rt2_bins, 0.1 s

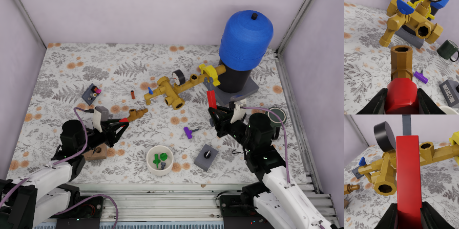R 270 -170 225, 80 56 -23, 49 -82 -29, 18. L 258 137 149, 61 -77 -20, -62 -62 48, 26. Camera -161 4 956, 49 -4 -87, -1 -100 4

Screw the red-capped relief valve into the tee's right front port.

0 128 128 128 128 128 128 255 130 126 125 129 121 124 255
